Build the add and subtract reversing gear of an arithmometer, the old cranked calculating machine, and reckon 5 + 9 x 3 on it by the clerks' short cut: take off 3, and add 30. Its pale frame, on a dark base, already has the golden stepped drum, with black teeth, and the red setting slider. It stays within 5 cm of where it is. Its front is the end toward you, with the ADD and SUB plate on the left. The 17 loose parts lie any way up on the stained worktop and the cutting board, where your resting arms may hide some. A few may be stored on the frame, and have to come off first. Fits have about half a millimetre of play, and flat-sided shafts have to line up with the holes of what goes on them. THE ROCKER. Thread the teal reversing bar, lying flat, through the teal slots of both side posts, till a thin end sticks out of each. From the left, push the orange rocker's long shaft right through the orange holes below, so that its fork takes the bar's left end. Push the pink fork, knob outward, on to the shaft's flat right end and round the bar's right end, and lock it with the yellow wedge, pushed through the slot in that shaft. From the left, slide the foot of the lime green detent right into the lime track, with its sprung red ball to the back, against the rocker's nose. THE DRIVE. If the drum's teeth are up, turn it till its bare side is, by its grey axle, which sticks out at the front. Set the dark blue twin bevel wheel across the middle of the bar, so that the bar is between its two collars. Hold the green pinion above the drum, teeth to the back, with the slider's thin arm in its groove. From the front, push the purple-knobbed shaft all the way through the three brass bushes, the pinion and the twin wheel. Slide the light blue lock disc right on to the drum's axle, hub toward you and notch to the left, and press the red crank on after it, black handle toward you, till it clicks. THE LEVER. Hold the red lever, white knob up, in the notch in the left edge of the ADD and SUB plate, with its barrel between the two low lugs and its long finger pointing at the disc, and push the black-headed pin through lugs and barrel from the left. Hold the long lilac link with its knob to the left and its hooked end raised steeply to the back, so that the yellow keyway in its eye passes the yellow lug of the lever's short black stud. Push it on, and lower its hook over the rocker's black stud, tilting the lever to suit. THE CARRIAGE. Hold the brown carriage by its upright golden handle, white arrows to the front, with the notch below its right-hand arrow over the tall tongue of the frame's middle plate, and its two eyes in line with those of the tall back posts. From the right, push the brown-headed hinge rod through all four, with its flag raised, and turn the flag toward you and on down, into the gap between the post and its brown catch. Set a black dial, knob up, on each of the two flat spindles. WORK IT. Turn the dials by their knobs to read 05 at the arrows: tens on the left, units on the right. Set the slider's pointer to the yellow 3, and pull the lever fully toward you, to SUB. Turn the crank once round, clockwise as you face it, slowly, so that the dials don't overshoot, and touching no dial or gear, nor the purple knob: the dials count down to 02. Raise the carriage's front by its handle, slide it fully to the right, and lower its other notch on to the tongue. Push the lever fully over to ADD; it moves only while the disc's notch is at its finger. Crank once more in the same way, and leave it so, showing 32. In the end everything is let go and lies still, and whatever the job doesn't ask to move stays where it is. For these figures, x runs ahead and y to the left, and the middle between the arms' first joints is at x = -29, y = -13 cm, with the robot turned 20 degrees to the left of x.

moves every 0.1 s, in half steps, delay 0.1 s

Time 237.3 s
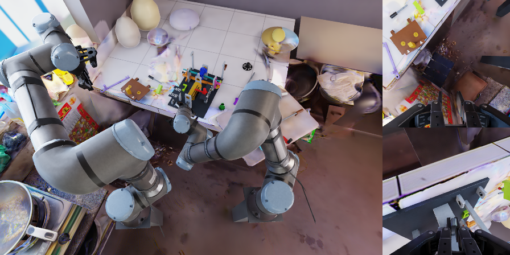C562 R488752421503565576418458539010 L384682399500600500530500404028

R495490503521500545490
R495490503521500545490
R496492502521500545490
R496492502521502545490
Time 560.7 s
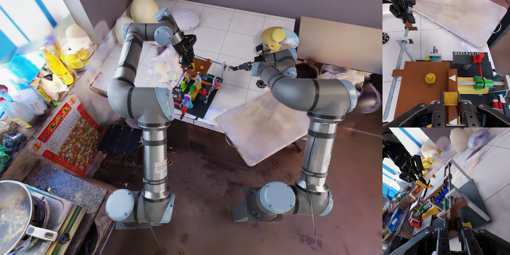C562 R558731469406535503529571564017 L499721464543588480457500410021

R488500508
R488500508
R485500508
R484500509
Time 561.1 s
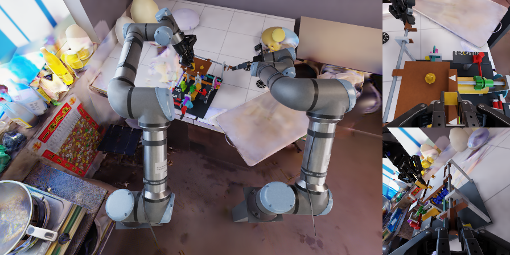C562 R557731469406535503529571564017 L499721464543588480457501409021

R481500510
R485502508
R486502506
R489502506
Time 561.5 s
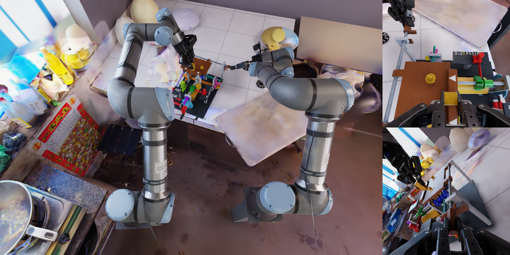C562 R555730470406535503529571564017 L499721464543588480457501409021

R489502506
R490502505
R490502505
R490502505
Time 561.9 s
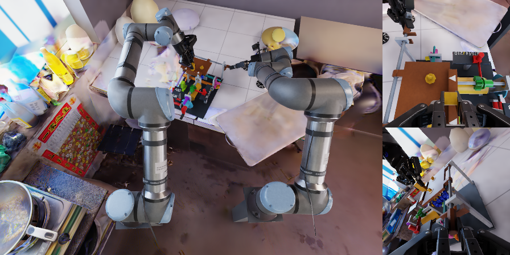C562 R553730471406535503529571564017 L499721464543588480457501409021

R492502503
R492502503
R493502505
R493502505
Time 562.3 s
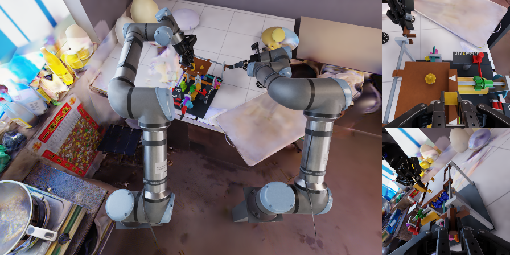C562 R552730472406535503529571564017 L499721464543588480457501410021

R493502505
R493502505
R495502503
R495502503
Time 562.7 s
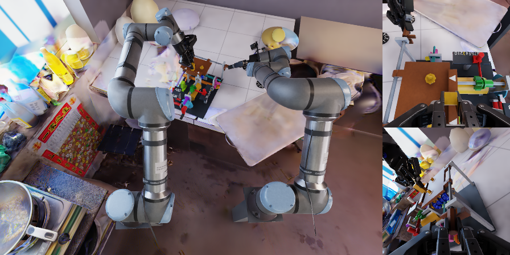C562 R551730472406535503529571564017 L499721464543588480457501410021

R493502505
R493502505
R495502503
R496502502
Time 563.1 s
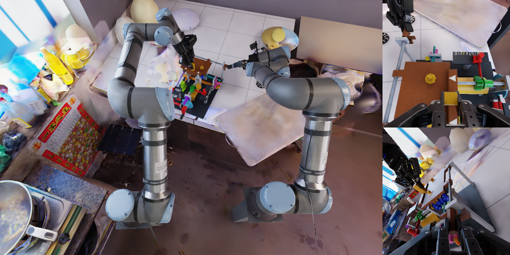C562 R550730472406535503529571564017 L499721464543588480457501410021

hold
hold
hold
hold
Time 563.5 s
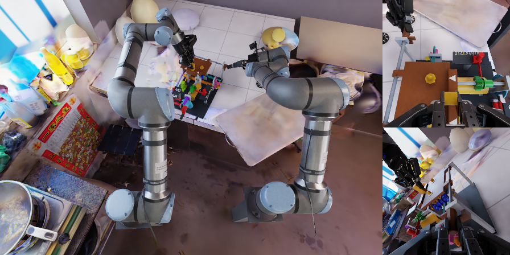C562 R550730473406535503529571564017 L499721464543588480457501410021

hold
R500502500508500494490
R501502501516500491490
R501502501525500487490
R501502501530500484490
R501502501534500482490
R501502501536500484490
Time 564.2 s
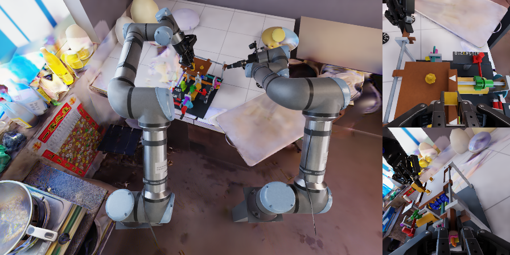C562 R550730473408539507532564570017 L499721464543588480457501410021

R501502501537500482490
R501502501537500482490
R501502501537500482490
R501502501537500482490
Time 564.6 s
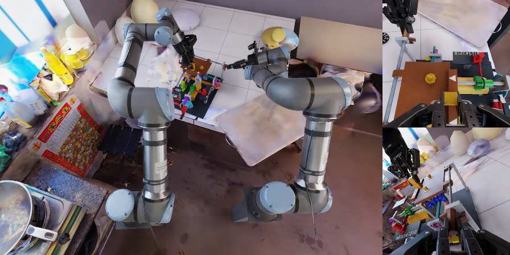C562 R550731473410543512535552578017 L499721464543588480457501410021

R501502501537500482490
R501502501537500482490
R501502501534500482490
R501502501534500482490
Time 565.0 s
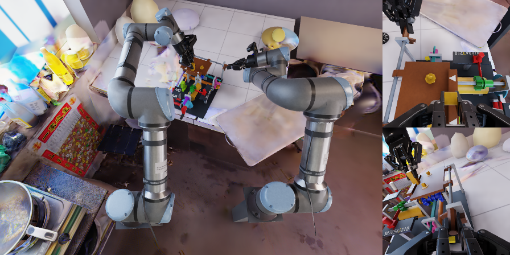C562 R550731473414547520539535585017 L499721464543588480457501410021

R501502501534500482490
R501502501536500481490
R501502501537500482490
R501502501537500482490
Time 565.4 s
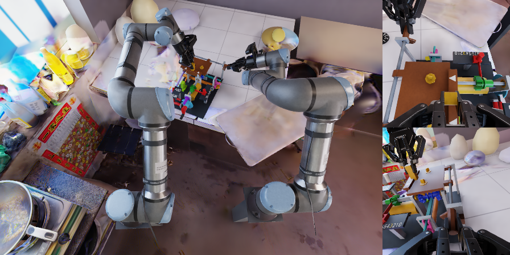C562 R550731473417550527540519589017 L499721464543588480457501410021

R501502501537502482490
R501502501536502484490
R501502501534502482490
R501500501534500482490
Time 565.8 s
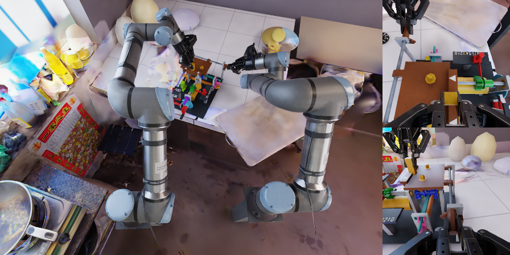C562 R550731473420550534541505591017 L499721464543588480457501410021

R501500501534500482490
R501500501536500481490
R501500501536500481490
R501500501537500482490
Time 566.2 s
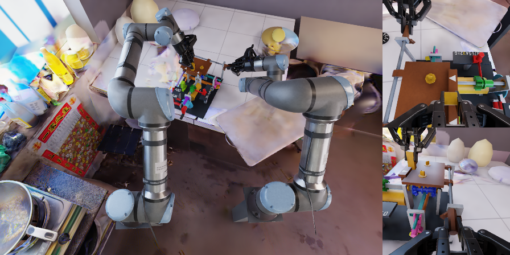C562 R550731474425550542541486590017 L499721464543588480457501410021

R501500501537500482490
R501500501536500484490
R501500501536500484490
R501500501534500482490
